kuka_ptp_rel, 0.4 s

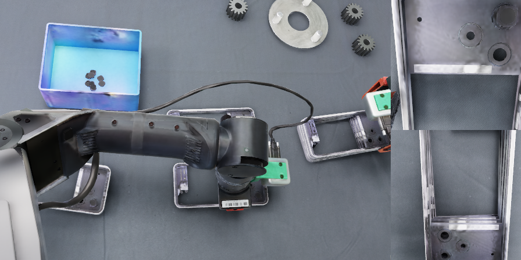R joints 25 125 -59 -11 -73 -28, 368 -263 94, -2 19 -98, 100 6 -1, 93. L joints -9 163 -62 36 86 -7, 290 9 17, 0 -19 -98, -100 5 -1, 80. Camera 163 197 696, 31 -19 -93, -9 -98 17

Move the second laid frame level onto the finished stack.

R: GRIP(94.0)
L: PTP_REL {A1 -3.09, A2 -0.50, A3 2.84, A4 -2.94, A5 0.68, A6 -2.24}
L: GRIP(68.0)
